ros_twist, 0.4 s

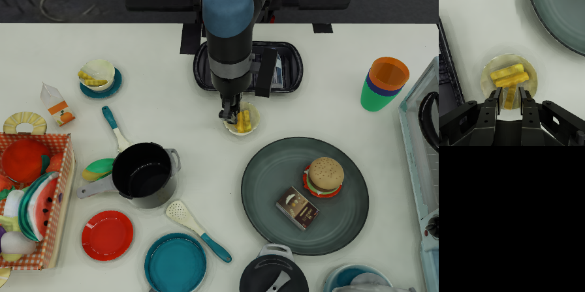R 477 -28 54, 2 6 -100, 97 -23 1, 23. Camera 924 -56 743, -47 0 -88, 0 100 0

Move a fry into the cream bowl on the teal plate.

twist: {linear: {x: 0.000, y: 0.001, z: -0.010}, angular: {x: 0.00, y: 0.00, z: 0.00}}
gripper: {position: 0.023}
